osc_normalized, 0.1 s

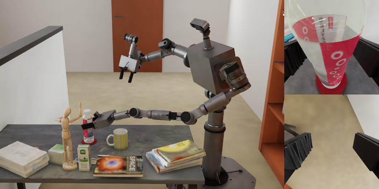R 356 -454 202, 27 1 -96, 57 -81 15, 72. L 730 21 115, 77 -53 -34, -57 -82 -1, 72. Camera 997 1678 894, -32 -88 -34, -94 34 0

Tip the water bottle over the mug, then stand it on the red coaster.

[0.000, 0.000, 0.000, 0.000, 0.000, 0.000, -0.99, -0.042, 0.032, 0.029, 0.000, 0.000, 0.000, -1.00]
